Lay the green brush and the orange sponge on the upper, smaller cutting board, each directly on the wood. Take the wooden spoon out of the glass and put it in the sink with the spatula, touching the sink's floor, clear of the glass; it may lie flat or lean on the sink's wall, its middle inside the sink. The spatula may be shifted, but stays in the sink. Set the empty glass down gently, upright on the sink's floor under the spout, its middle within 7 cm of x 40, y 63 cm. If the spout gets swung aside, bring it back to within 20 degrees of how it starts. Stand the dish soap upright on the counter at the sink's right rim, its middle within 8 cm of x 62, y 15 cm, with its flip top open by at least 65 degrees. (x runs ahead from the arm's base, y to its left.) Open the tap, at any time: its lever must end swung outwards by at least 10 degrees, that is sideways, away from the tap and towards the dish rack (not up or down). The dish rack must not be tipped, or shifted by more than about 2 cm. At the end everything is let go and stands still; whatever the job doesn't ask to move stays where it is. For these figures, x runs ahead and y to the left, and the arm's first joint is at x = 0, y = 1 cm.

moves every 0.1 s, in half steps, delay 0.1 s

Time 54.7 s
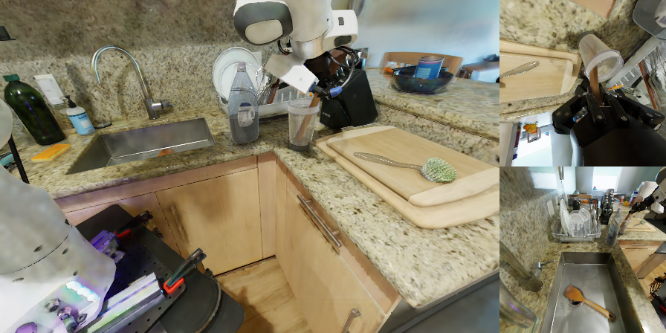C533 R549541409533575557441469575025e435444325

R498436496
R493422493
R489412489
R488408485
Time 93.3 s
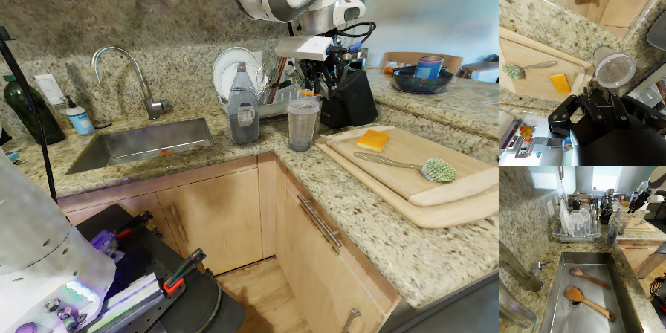C533 R552542407525593526437496577040e438448332

R451496468489508505500
R453496469489508505500
R457496467490508503500
R457496467492508503500
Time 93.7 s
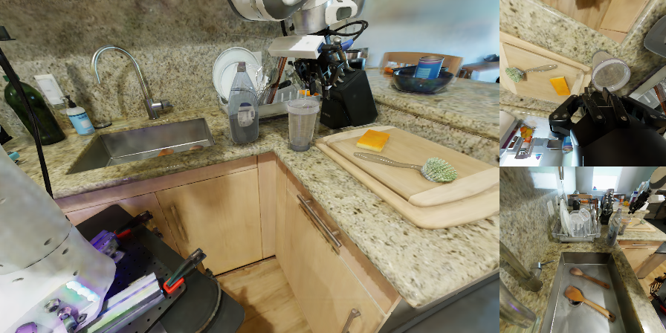C533 R548542407525594523437498578040e436447331

R459498467492508503500
R465498468494508503500
R471498469494508503500
R478498467496508504500
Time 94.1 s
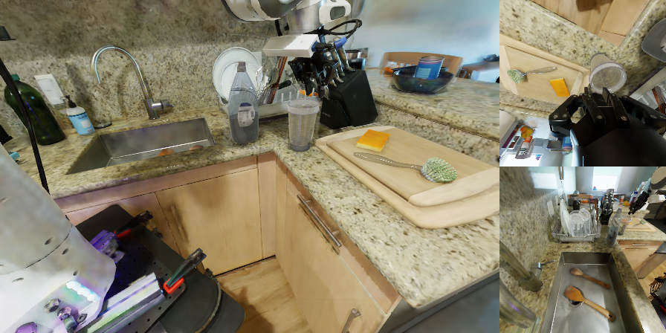C533 R546542407525594522437499578040e435446331

R479498468496508504500
R479498468496508504500
R479498469496508504500
R481496476496506504500
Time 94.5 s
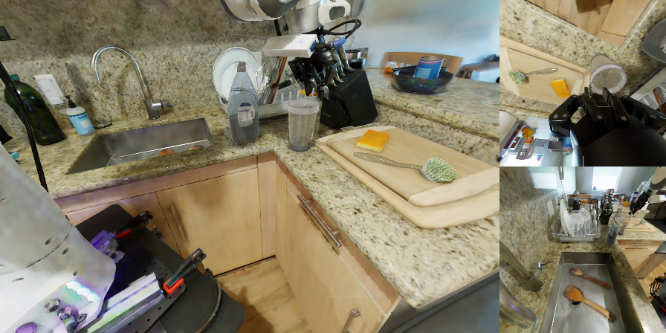C533 R545542405525595520439500579040e434445330

R486496484498504504500
R491498491
hold
hold
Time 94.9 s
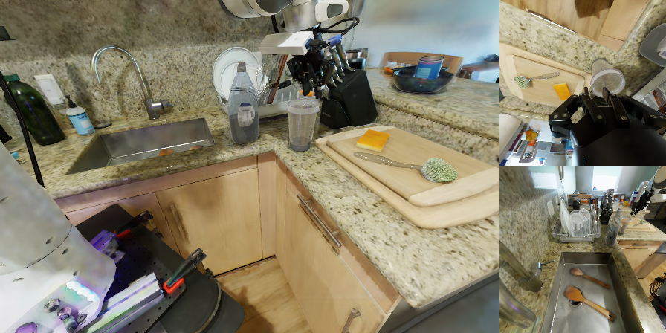C533 R543541403524595519440499580040e433444329

R504502502
R504502504
R506500505
R506500505
R506500503
R506500503
R506500503
R506500503
R506500503
R506500503
R506500503
R506502503
R504502502
hold
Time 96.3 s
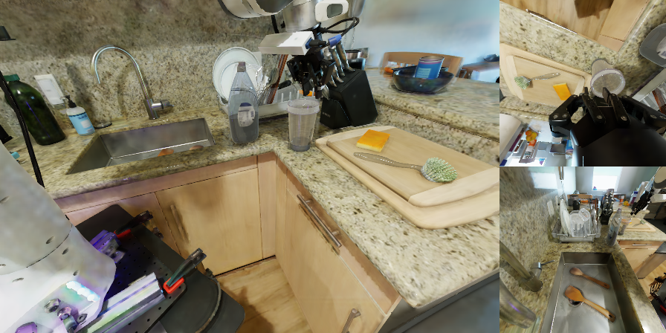C533 R543542403524595519440499580040e433444329

hold
hold
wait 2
R506526503
R513552508
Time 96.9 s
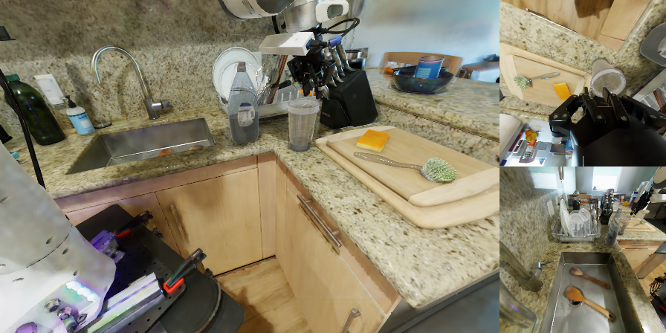C533 R544542403524595519440500580040e434445330

R519564512
R523566515
R524558519
R522548519
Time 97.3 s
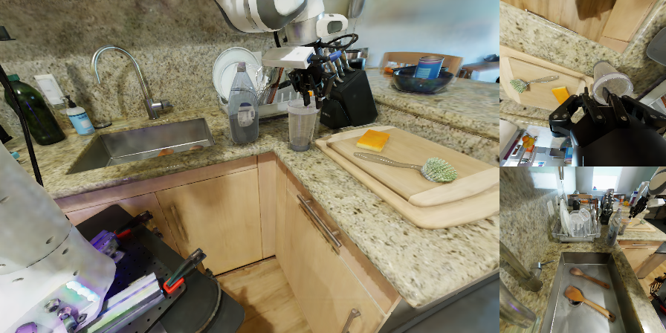C533 R545552403523596516440501580040e436447333

R516528518506500497460
R510514515506500497460
R507502513506498499463
R505496511506498499472
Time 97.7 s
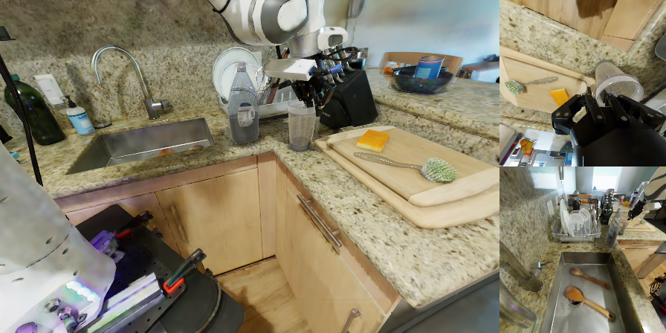C533 R547556404524596516441502580019e439449335

R503496510506500499482
R503498508506500499491
R502502504504498498494
R500504502504498498494
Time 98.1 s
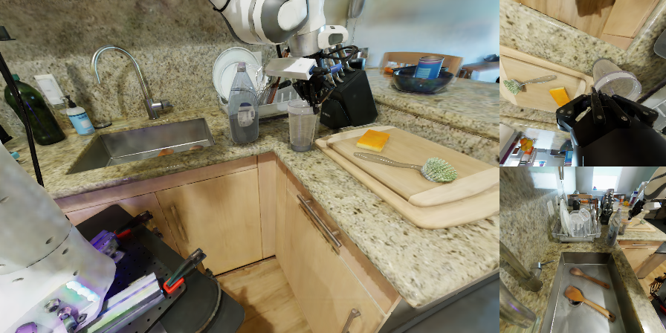C533 R547555406524595518441500580006e439449335

R500504500502498500494
R498504498
R496504498
R496504500
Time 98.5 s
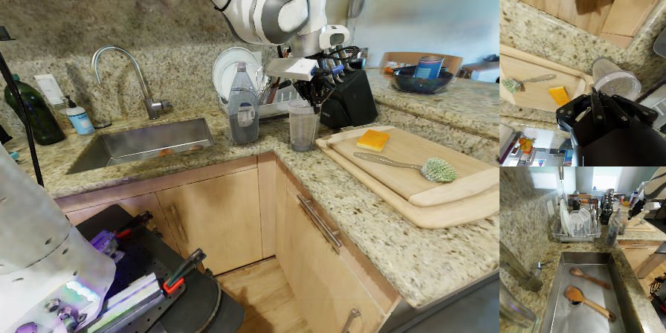C533 R548555406524595519440500580006e439449335

R496504500
R496482498
R496460498
R496436498
R496416498
R494420497
R494436495
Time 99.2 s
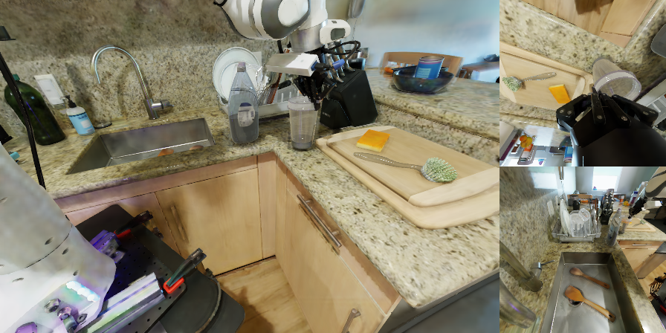C533 R548549407525595520440499580006e438448334

R497456494
R497472492
R499476492
R501478494
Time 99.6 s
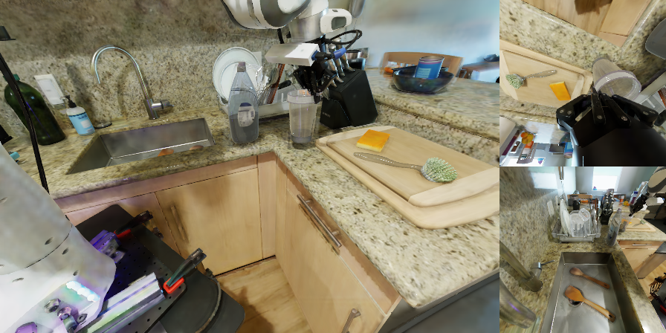C533 R547546406524595520439499579006e437447332

R501480494
R500488496
R500496498
hold
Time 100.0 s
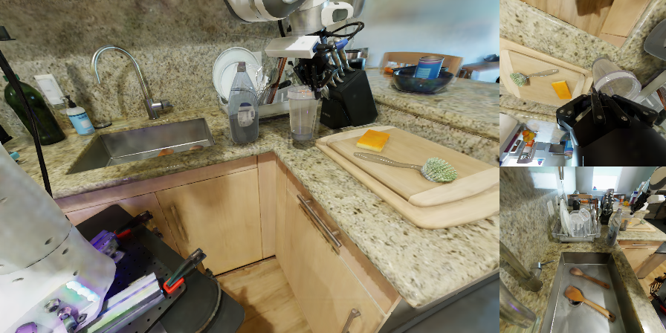C533 R547543406524595519439500580006e436447332

R500504502
R500504502
R500504502
R500504502
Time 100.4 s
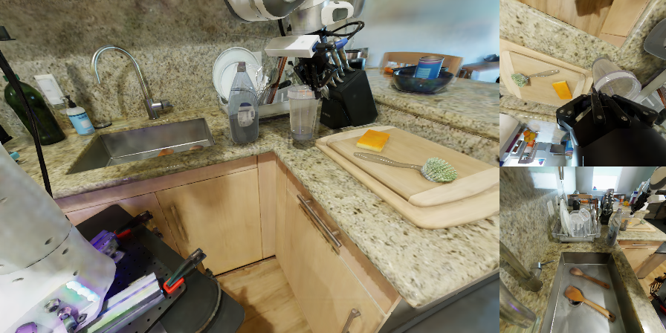C533 R547544406524595519440500580006e436447332

R500504502
R500504502
R500504502
R500504502
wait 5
R475494491498498502494
R446490480496494504494
R419486469493492505494
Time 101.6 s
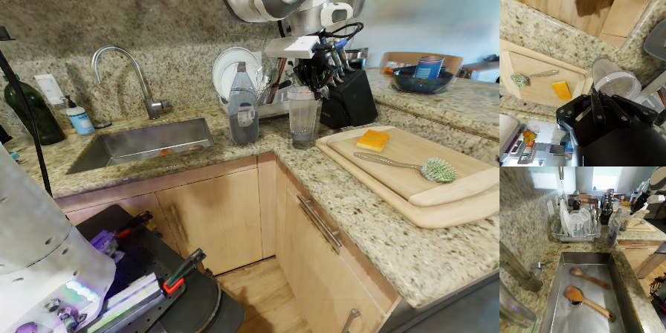C533 R546544406524596518439500579006e435446331

R398478458491490509494
R387472451491488509494
R383470449491488509494
R381474452493488509494
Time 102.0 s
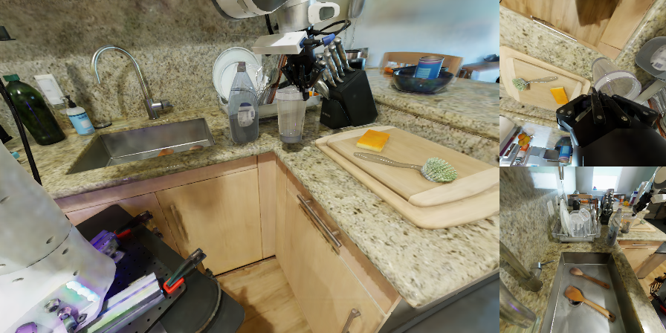C533 R534542402520597514435502576006e429443326

R378478456493488509494
R377482466493488511494
R376482474491486509494
R377484484493486509494
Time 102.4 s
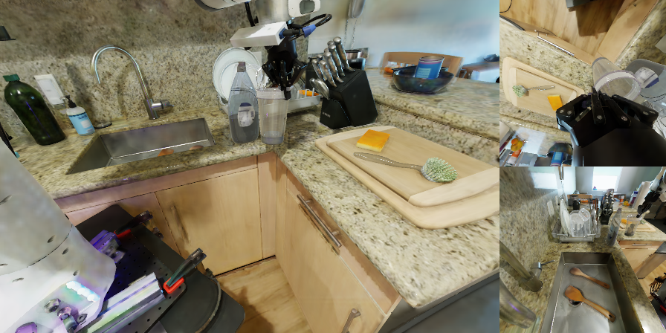C533 R520540397514598511431502572006e422439319

R378486490493484507494
R379488499495482508494
R381490503495480506494
R384490509497480506494
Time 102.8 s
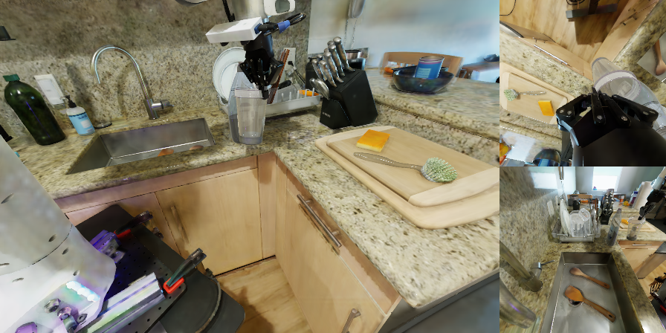C533 R504539399509599509425501566006e416437314

R386492513497480506494
R389492518497480506494
R391494522497482506494
R393496524497482508494
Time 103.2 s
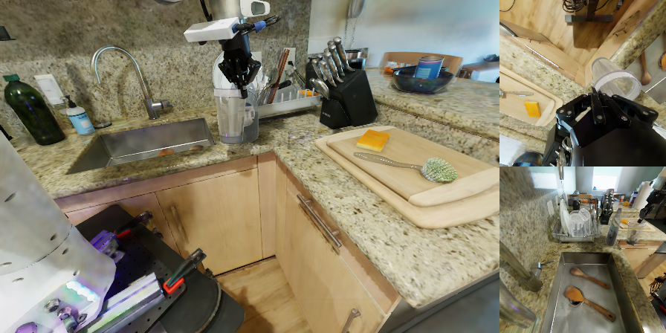C533 R490539403506600508419501559006e412436311

R392496526497482508494
R392496528499484508494
R392496530499484508494
R390498532499484510494
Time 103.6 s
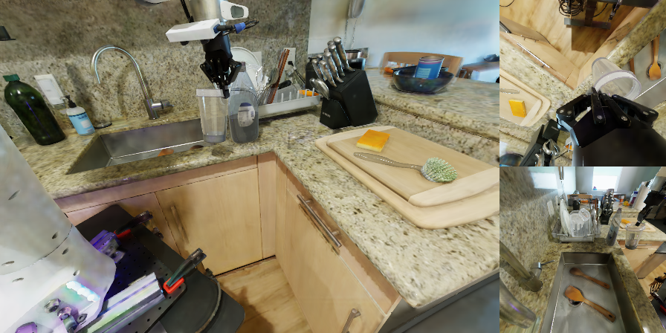C533 R477539408504600506414500551006e409436311

R390498530499484510494
R392500532499484510494
R394500530499484510494
R396502533499484510494
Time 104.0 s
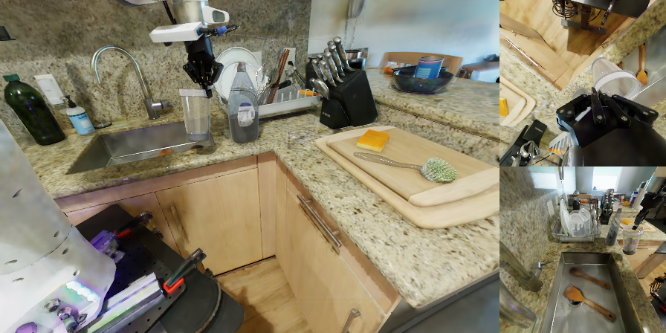C533 R462540414500600504410498544006e408436311

R396506533499484510494
R397508535499484510495
R397512537497484510494
R399516539499482510495
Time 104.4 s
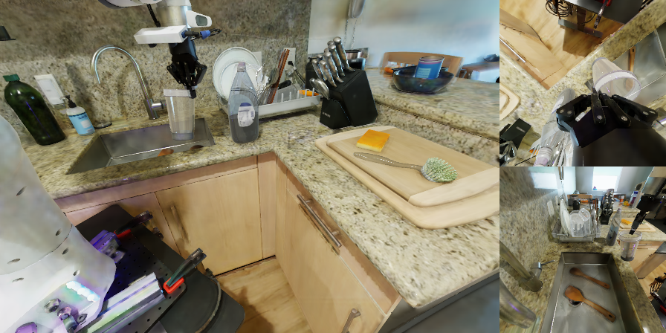C533 R449541420498600504407496536006e407436312

R401518541499482510494
R404518546503482508494
R408516552505482507494
R409518556509482505494
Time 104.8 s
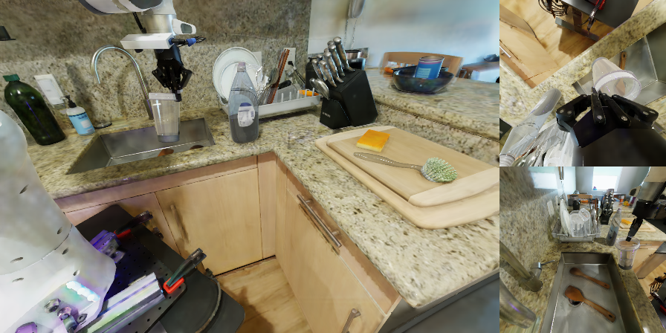C533 R435544424495600503404495527006e406437315

R409520558509480505494
R409522558509480505494
R409524558509480507494
R409526558509480507494
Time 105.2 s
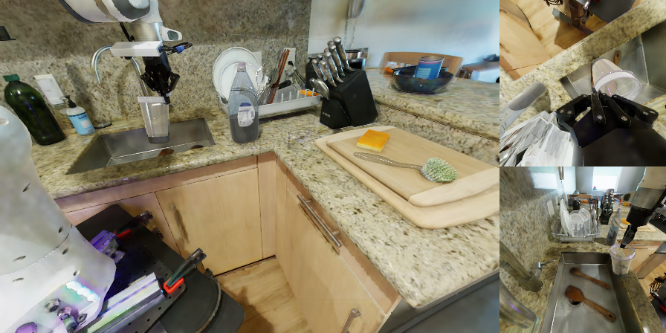C533 R422547431495600506402494518006e406437318

R411526558509480507494
R411528560509480507494
R411530560509478507494
R411530560511478507494
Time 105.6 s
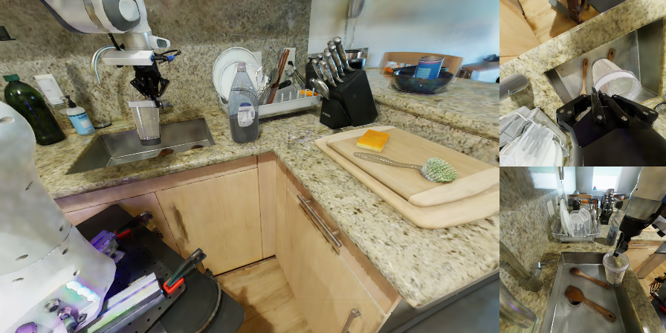C533 R410552438493599509401493509006e406438323

R413532561509478507494
R413532561509478507494
R413532561509478505494
R412532563509478505494
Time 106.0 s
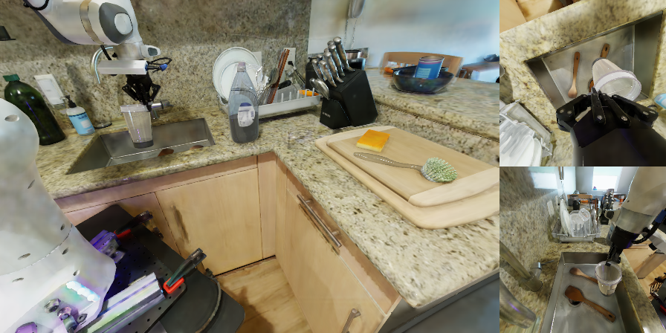C533 R398557445491599512400491499006e406440330

R415532561510476503494
R417532561510476503494
R419534561510474503494
R418536563510474503494
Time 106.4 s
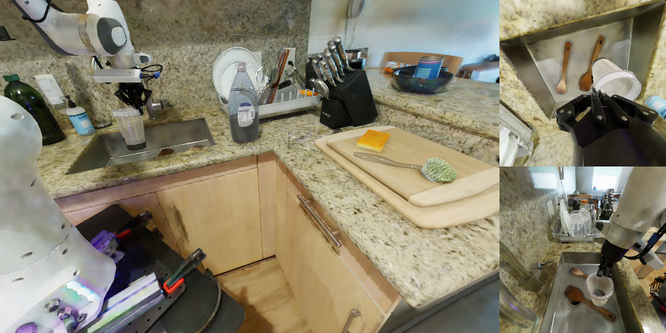C533 R385562452489598515401490489006e405443338

R420538564512474503494
R420540564512476501494
R420540564512480499494
R420542564510484497494
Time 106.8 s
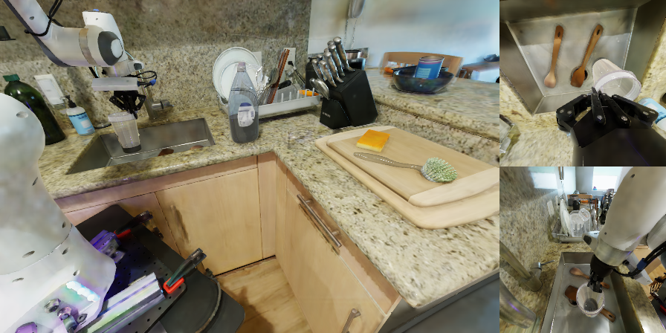C533 R374568459487597519403491478006e405447346

R418544563510490497494
R422548564512492497494
R426552566512494497494
R432558565515494496494
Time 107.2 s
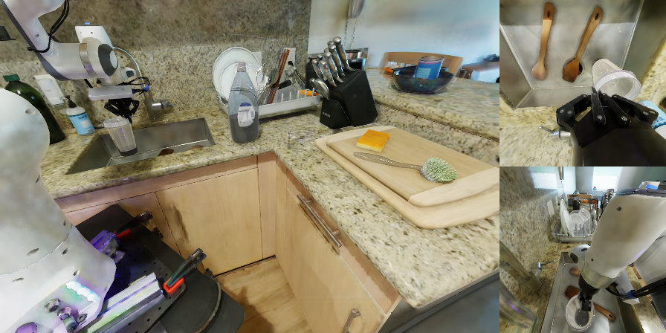C533 R362575465488597523404495472006e402453355

R437558563515494494494
R454542551511494495494
R463542544508496499494
R473540539506498501494
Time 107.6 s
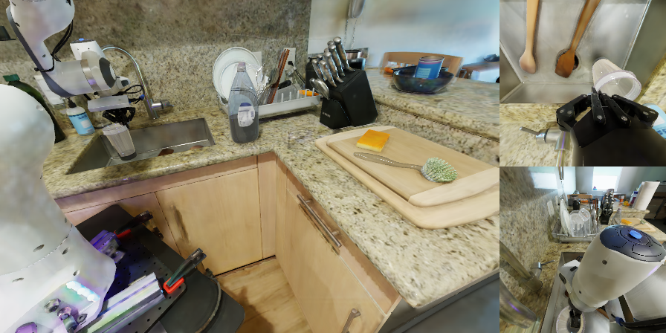C533 R354583471490596527405499469006e398460362

R480538536
R485532530
R487528525
R490524521
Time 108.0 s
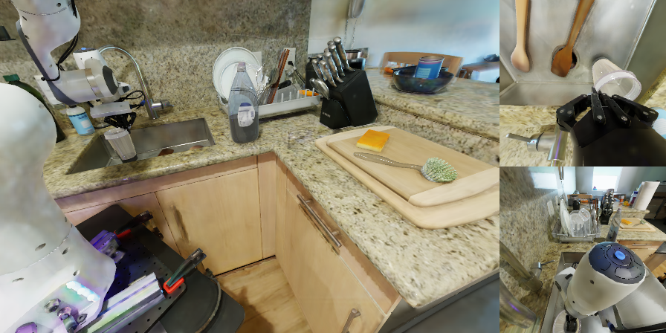C533 R353589473490596527405499469006e396464366

R492520519
R494518517
R494516515
R494516513
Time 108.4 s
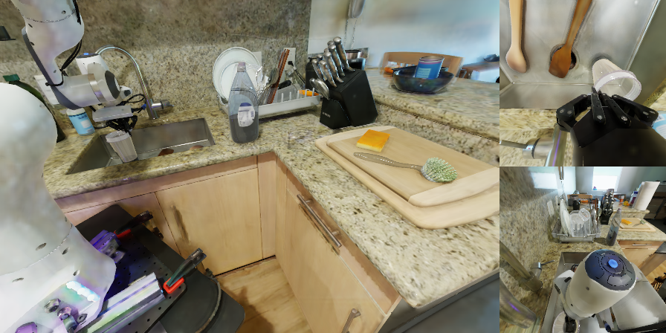C533 R352593474490596527405499469006e395466368

R494516513
R495514511
R495514509
R495514509
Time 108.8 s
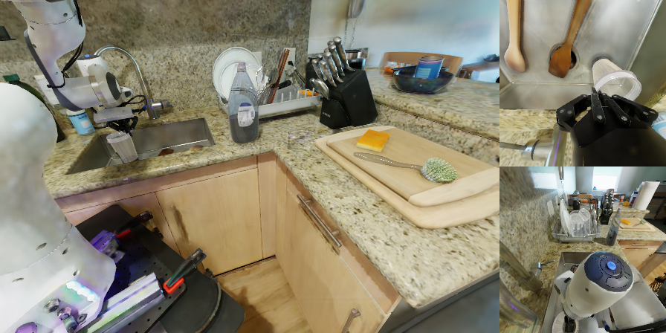C533 R352593475490595528405499469006e395467368

R495514508
R495514508
R495514506
R496514504
R496514504
R496514504
R496514502
R498514502
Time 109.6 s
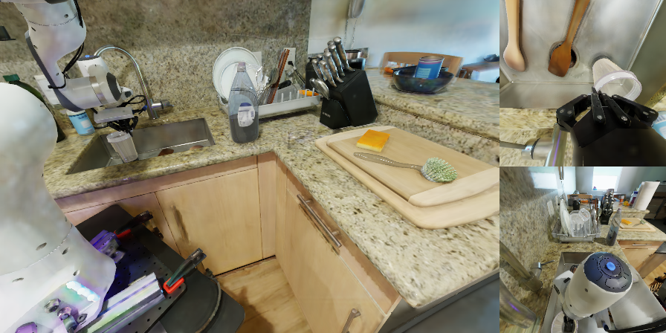C533 R352593476490595529405500469006e395468369

R498514500
R498514500
R498514500500500500530
R498514500500500500530
R498514500500500500529
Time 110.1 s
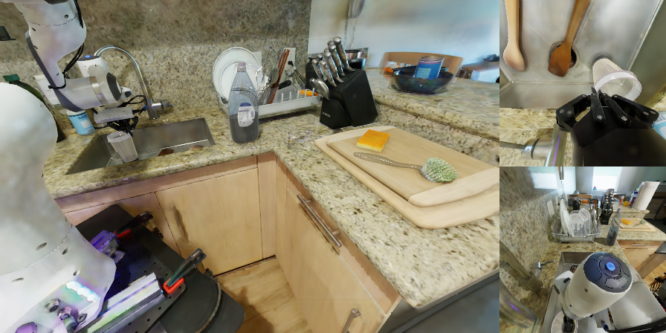C533 R352594476490595529405500469017e395468369

R498504502500500500519
R500492504502500500510
R500486504
R502486502
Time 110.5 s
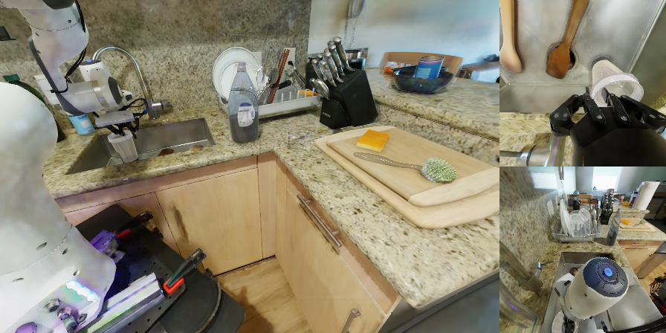C533 R351596476490595529405499469036e394469370

R502490498
R502492496
R503494494
R503494492
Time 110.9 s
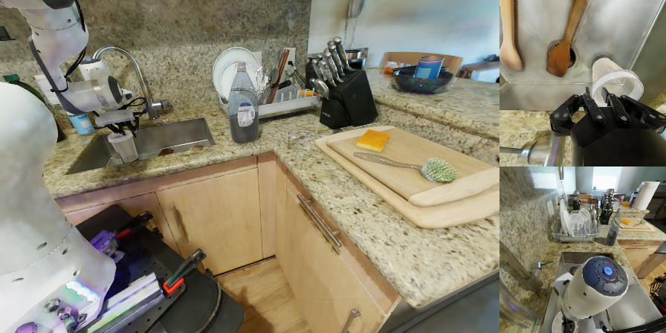C533 R351595477490595530405499469036e394469370

R503496492
R503498492
R506472483
R509446473
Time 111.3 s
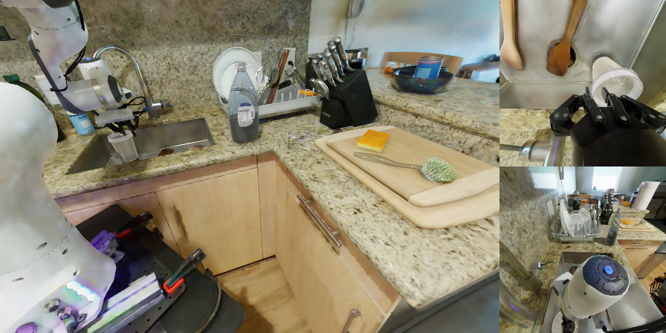C533 R351594477490595530405500469036e395468369

R516422466
R523408458
R541412456494500499500
R555420454490500501500
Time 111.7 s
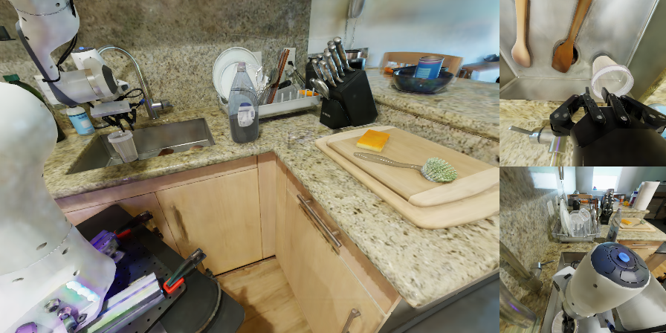C533 R354583475492595531405502469036e396461363

R567430455490498501500
R571436456490496501500
R571440458490496501500
R567440457490496503500
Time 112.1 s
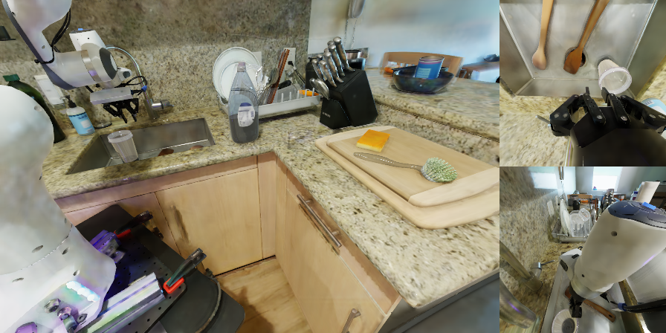C533 R365572471494596528405503470036e401454356

R565438459490494503500
R563438459492494503500
R563438461492494501500
R563438461492494501500
